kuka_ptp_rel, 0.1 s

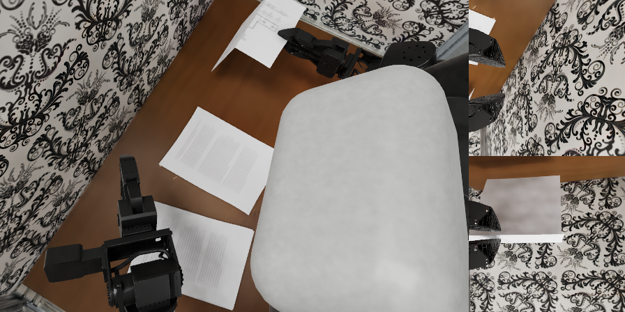R joints 66 -37 -20 -117 46 -2 -35, 298 -435 205, 100 0 -3, 3 -6 100, 9. L joints 5 29 -14 -142 105 20 58, 415 41 294, 72 -50 -48, 11 -60 79, 38. Camera 163 54 886, 12 -22 -97, -87 -49 0

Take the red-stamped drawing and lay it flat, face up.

R: PTP_REL {A1 1.16, A2 0.02, A3 0.12, A4 1.00, A5 0.86, A6 -0.15, A7 -0.57}
R: GRIP(0.0)
L: GRIP(38.1)
